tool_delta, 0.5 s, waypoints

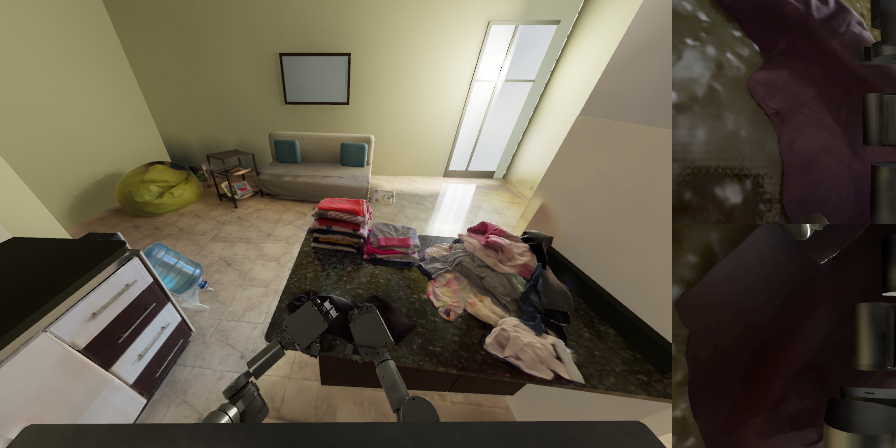R 101 703 385, 16 95 25, -17 28 -94, 19, tips -59 -75 129, -66 -108 131, -34 -105 112, -5 -90 64. L -57 705 419, -1 95 31, 38 -28 88, 17, tips -57 94 116, -57 116 114, -32 136 121, -11 105 32. Base. Camera 723, 0 56 83, 100 0 0

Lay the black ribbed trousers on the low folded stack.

R500502505500500500481t500497497m500521453r500500500 L500499504500500500483t500502497i501496497m510462469r500500500 B500500499
